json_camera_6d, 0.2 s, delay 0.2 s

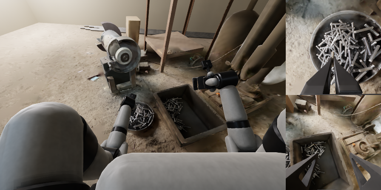R 344 -72 676, 13 -6 99, 98 -15 -14, 89. L -93 123 825, 5 36 93, 94 30 -17, 6. Base. Camera 748, 0 -69 -72
{"right": {"position": [0.344, -0.072, 0.676], "rotation": [-0.156, -0.987, -0.042, 0.979, -0.149, -0.138], "gripper": 0.089}, "left": {"position": [-0.093, 0.123, 0.825], "rotation": [0.337, -0.884, 0.325, 0.940, 0.296, -0.171], "gripper": 0.006}, "base": [0.000, 0.000, 0.000]}

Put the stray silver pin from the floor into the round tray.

{"right": {"position": [0.344, -0.071, 0.676], "rotation": [-0.156, -0.987, -0.043, 0.979, -0.149, -0.139], "gripper": 0.089}, "left": {"position": [-0.073, 0.120, 0.839], "rotation": [0.331, -0.888, 0.320, 0.942, 0.292, -0.164], "gripper": 0.000}, "base": [0.000, 0.000, -0.001]}
